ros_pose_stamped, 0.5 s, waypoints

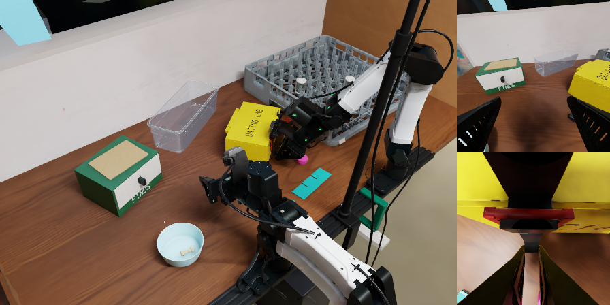R 278 -33 38, 49 33 -81, 57 -82 1, 18. L 242 245 159, 99 -1 -16, -2 -100 -6, 96. Camera -356 698 881, 58 -48 -66, -63 -77 0
right_pose: {position: {x: 0.2785, y: -0.0329, z: 0.0382}, orientation: {x: -0.908, y: -0.283, z: -0.295, w: 0.088}}
right_gripper: {position: 0.0184}
left_pose: {position: {x: 0.2424, y: 0.2454, z: 0.1592}, orientation: {x: -0.762, y: 0.025, z: -0.646, w: 0.016}}
left_gripper: {position: 0.0965}

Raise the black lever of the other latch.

right_pose: {position: {x: 0.2782, y: -0.0312, z: 0.0606}, orientation: {x: -0.951, y: -0.301, z: -0.063, w: 0.017}}
right_gripper: {position: 0.0116}
left_pose: {position: {x: 0.2424, y: 0.2454, z: 0.1594}, orientation: {x: -0.762, y: 0.025, z: -0.647, w: 0.016}}
